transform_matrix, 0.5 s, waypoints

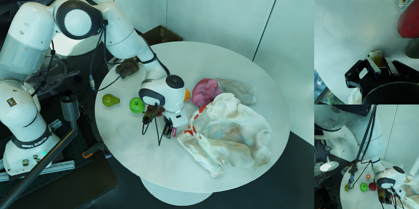R 530 -135 11, 0 0 -100, 78 63 0, 45. Camera 172 -672 999, 30 56 -77, 88 -47 0
matrix: -0.628 0.778 -0.005 0.530 0.778 0.628 0.004 -0.135 0.006 -0.001 -1.000 0.011; gripper: 0.045

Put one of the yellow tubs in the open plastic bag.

matrix: -0.432 0.902 0.004 0.562 0.902 0.432 0.005 -0.162 0.003 0.006 -1.000 0.104; gripper: 0.004
